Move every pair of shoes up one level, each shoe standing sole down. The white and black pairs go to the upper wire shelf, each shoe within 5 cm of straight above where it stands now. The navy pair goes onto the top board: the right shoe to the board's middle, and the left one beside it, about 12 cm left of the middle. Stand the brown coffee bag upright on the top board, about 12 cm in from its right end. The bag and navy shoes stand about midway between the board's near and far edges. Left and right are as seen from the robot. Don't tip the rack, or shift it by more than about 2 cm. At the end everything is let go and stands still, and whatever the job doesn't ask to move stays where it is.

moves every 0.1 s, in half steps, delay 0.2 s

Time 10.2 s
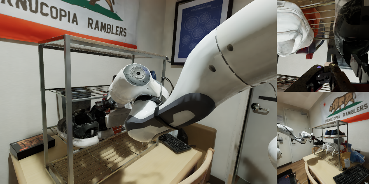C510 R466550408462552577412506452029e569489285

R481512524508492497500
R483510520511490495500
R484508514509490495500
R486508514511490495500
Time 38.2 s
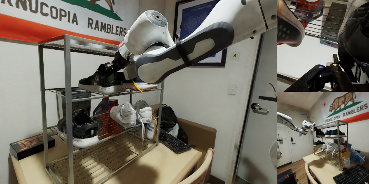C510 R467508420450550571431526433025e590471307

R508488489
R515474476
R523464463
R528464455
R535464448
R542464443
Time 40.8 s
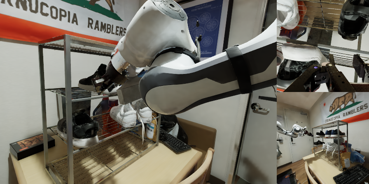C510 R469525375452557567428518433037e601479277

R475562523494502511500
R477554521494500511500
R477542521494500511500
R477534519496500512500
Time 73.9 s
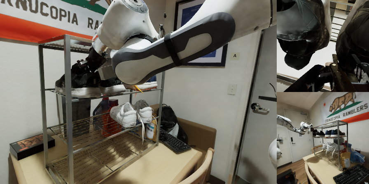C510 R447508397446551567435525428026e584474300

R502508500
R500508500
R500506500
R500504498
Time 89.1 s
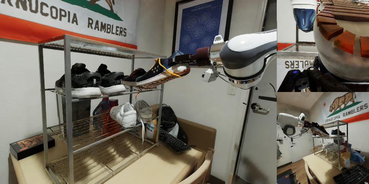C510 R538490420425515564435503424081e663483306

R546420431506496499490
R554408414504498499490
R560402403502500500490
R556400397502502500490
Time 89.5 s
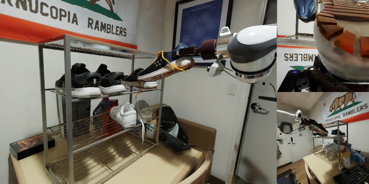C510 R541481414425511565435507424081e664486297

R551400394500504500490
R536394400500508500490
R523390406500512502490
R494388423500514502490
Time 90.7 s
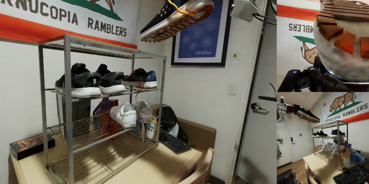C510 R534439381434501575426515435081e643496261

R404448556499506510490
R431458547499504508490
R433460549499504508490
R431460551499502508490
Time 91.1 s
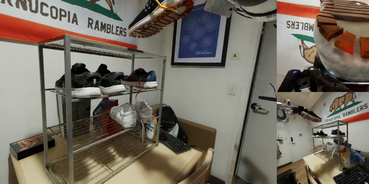C510 R521435385436499576424514436081e631488264

R418458552501502510490
R435462546499502508490
R433464551499502508490
R428464555501500508490
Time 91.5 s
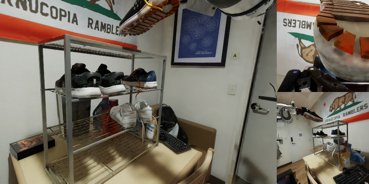C510 R510432388436498576424514436081e622483268

R418464556501500510490
R437468550501500508490
R434470554499498508490
R432470555501498510490
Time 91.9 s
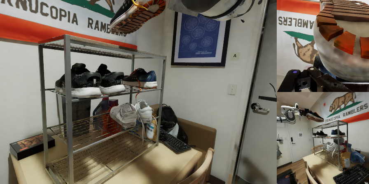C510 R499431392435496576424513436081e614479273

R424468554501496510490
R415474559501494510490
R413478563499492510490
R430476557499492510490
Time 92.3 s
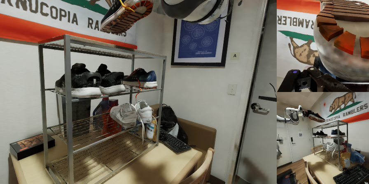C510 R488432396434495575425513435081e606476279

R430482557497492510490
R430486557497490508490
R445484549497492508490
R445494549495490507490
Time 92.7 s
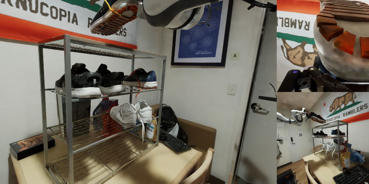C510 R476434401431495572428512432081e598474288

R443502549495490507490
R458498541495492505490
R464510540493494505490
R471520536494494503490
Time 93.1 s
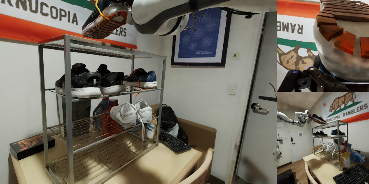C510 R466438405428496569431512428081e594472296

R473526533492494501490
R476528531492494501490
R489528525494496503490
R501528522497498506490
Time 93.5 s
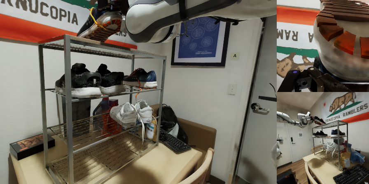C510 R461446408425500567434511426081e592472301

R508524519
R510528517
R510532517
R508536517
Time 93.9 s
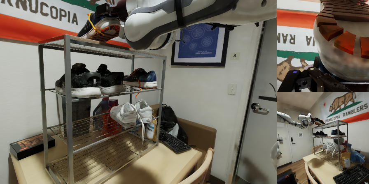C510 R459450408424499565435510425081e591471304

R508538519494502499490
R506542519492502497490
R506546519492504497490
R506548519492504497490
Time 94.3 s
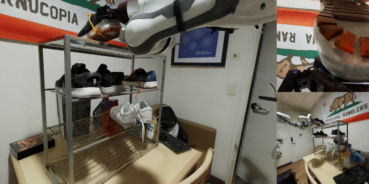C510 R460451408424496565435510424081e591471303

R506552519491504495490
R505552521491504495490
R505546521493504495490
R505540521493504495490
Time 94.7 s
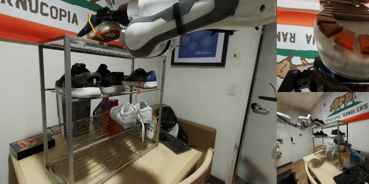C510 R460453407424496565435509424081e591471303

R505538521493504495490
R505536521493504495490
R505534521493504495490
R505532521493504495490
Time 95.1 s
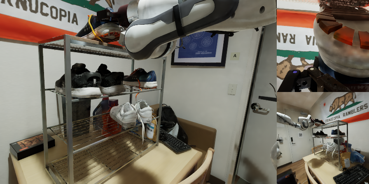C510 R460454407424496565435509424081e591471303

R505530521493504495490
R505524521495504495490
R506520519495504495490
R506516519497504496490
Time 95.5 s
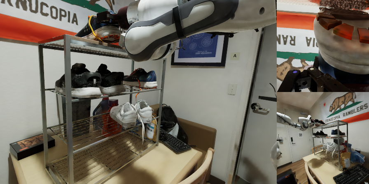C510 R460456408424497565435508424081e591471303

R506510517
R504508515
R505502511
R503498504
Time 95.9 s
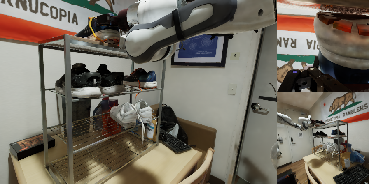C510 R460458409424499565435508425081e591471303

R502496502
R502496502
R502496502
R502496502
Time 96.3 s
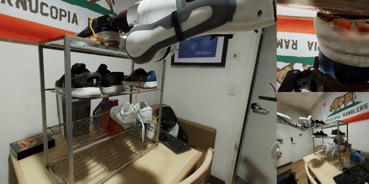C510 R460459410425500566434508425081e590472303

R502496502
R502496502
R502496502
R502496502
R500496500
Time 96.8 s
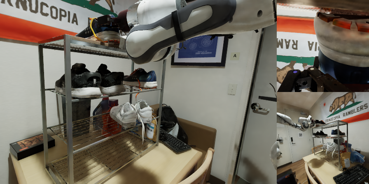C510 R460459410425500566434508425081e590472303

R500496500
R500496498
R500496498
R500494498500498500514
R500492498500498500507
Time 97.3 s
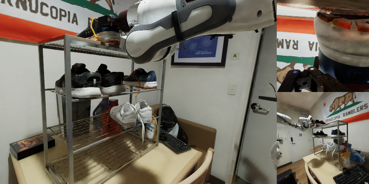C510 R461459410425500566434508426081e590472303

R500494498500498500507
R497494494
R491498489
R491498489
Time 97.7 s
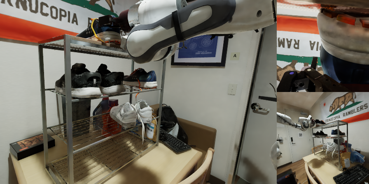C510 R462458411426500567433509426087e590472303

R491498489
R493500489
R495500491
R497502496
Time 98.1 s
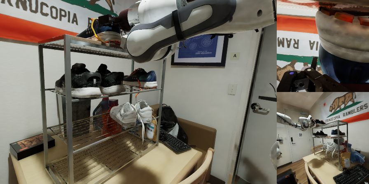C510 R461457411426500567434509426087e590472303

hold
hold
hold
hold
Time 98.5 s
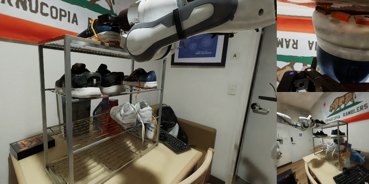C510 R461457410425500566434508425087e591471303

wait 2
R512500487
R526500475
R539502465
R550506458
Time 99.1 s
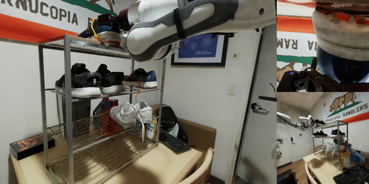C510 R461457409425500566435508425087e592471303

R560510456
R571510451
R585510451502506500500
R599508453502508498500
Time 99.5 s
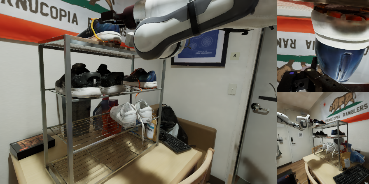C510 R465457403423501564436507423087e599470300

R610518480499510496500
R614528507495512493500
R604530522493512493500
R598534535493512493500
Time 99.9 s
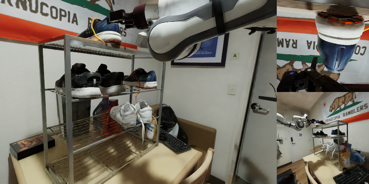C510 R475459398423503564436508424087e607470294

R595538541491512493500
R597540545491510493500
R575526528493508495500
R575526530493506495500
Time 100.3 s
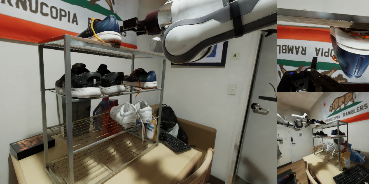C510 R487465404427509567433507426087e615470293

R576528533493506495500
R585534542491506493500
R570524532495506495500
R570524532493506495500
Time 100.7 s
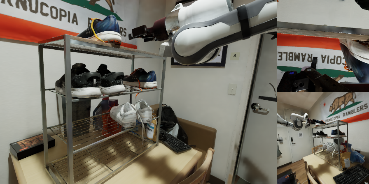C510 R495470411429515568432507427087e620469296

R572526534493504495500
R581532541491504495500
R569522529494504497500
R568524531492504497500
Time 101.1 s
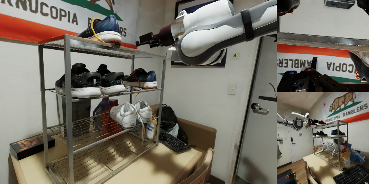C510 R503475418430521569431507428087e625469299

R570528534492502497500
R577532543490502497500
R564522531494502499500
R564524531494502499500
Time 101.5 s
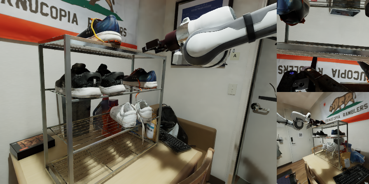C510 R510481425432526569430506429087e630469303

R566528533492502499500
R575534542490500499500
R562522531494500501500
R560524530494500501500
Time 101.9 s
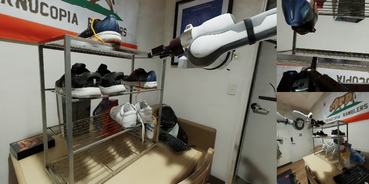C510 R517486432433530568430506429087e634469307

R560528532494500501500
R567534541492498501500
R568538548494498503500
R561534545495498505500
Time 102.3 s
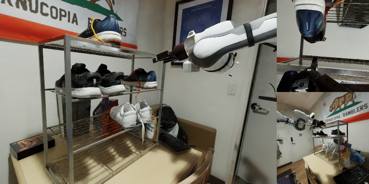C510 R524492439434533568430505429087e638470313

R550528537495498505500
R540518530497498508500
R533510525499498508500
R527502522501500510500
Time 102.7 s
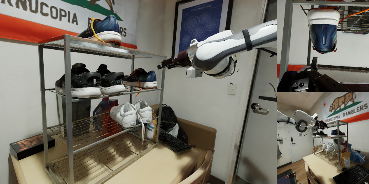C510 R531499447434537566430504428087e642471319

R524496519503500510500
R522492519503502510500
R520490517503502510500
R520490519503502510500
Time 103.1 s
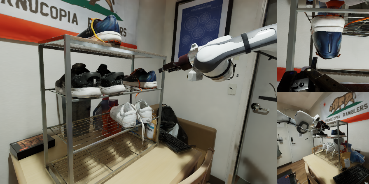C510 R533503450433537565431503427087e645472324

R522488519505502511500
R522488517505502511500
R520484513503502510500
R517482508503504510500
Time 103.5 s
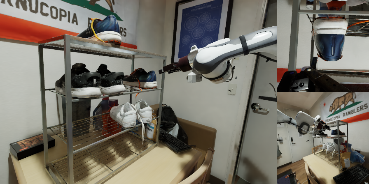C510 R534505452433537564432503427087e645473326

R517480506503504510500
R518480504503504510500
R518480504503504508500
R518482504503504508500
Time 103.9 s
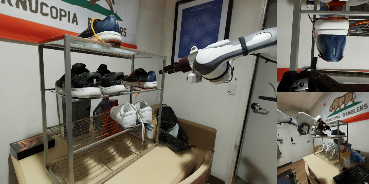C510 R534505453433536564432502427087e646473327

R516486502501502508500
R512492500499502506500
R506496497
R501500496
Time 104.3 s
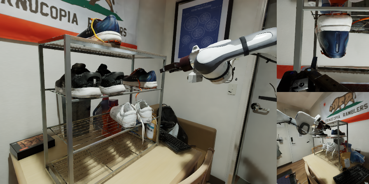C510 R536503454433534566431502428087e647473327

R497504496
R497506496
R496504497
hold
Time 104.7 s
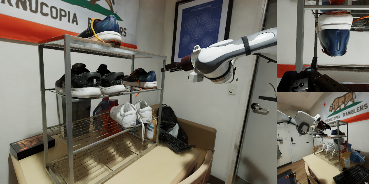C510 R537502454432533566431501428087e648474327

hold
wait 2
R493506509504500503500
R486512516507500505500
R481520524509500507500
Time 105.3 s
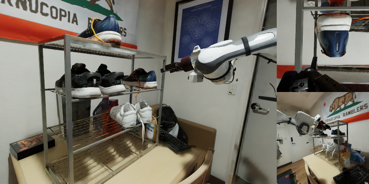C510 R536503454432533566430500428087e648474328

R478526527511500508500
R475526533511502506500
R473524537510502503500
R471520538510502501500
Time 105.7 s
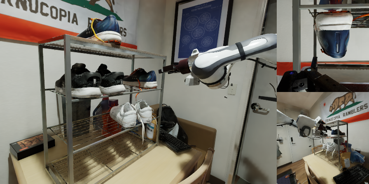C510 R533505456431527567430498428087e648475334

R468514544510502501500
R467508550510502499500
R464504556508502497500
R464500558506502497500
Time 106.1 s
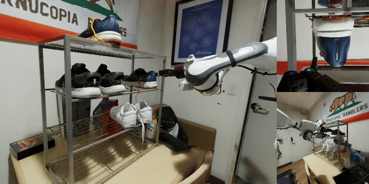C510 R529509459430522568430497429087e645477343

R464498560507504495500
R464498560507504495500
R464498560507504495500
R466496558507504495500
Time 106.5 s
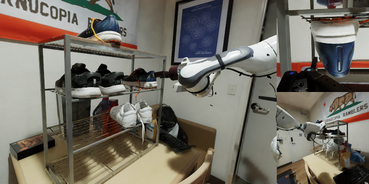C510 R523512465429521568430496428087e640478351

R470494555507502495500
R480490544507504495500
R484488540507504495500
R487490537507504495500
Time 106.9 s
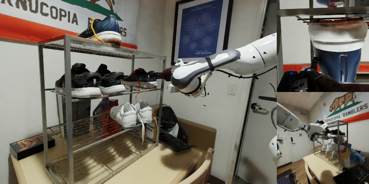C510 R517514470429521568430497428087e634480357

R488490533505502495500
R490490529505502495500
R490492527504502497500
R488494529
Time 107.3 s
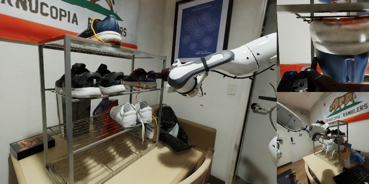C510 R515514473430520568430498429087e631480360

R486496528
R489494525
R491492521
R496492518
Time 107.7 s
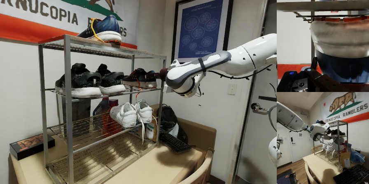C510 R513514475430520569430498429087e629481361

R498492516
R498492514
R498492514
R498492512
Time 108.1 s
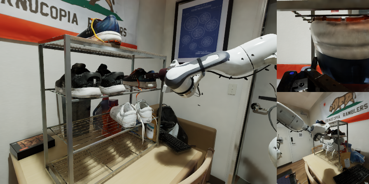C510 R513514476430520569429498429087e629481362

R501494510
R501498508
R501502504
R502504502
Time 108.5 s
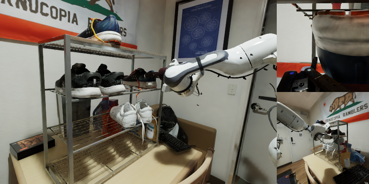C510 R512513477431520570429500429087e628481362

R502504502
R502502502
R504502503
R504502503
